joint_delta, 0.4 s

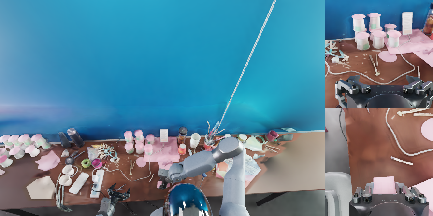R joints 41 71 -99 115 99 -31 15, 324 71 53, 7 35 -93, 98 -18 1, 48. L joints 108 -81 -73 -136 -14 33 45, 307 318 136, 80 -23 -55, -28 -96 0, 103. Camera -43 72 1250, 69 -4 -72, -5 -100 0

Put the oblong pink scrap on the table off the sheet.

R509551448510423541445486
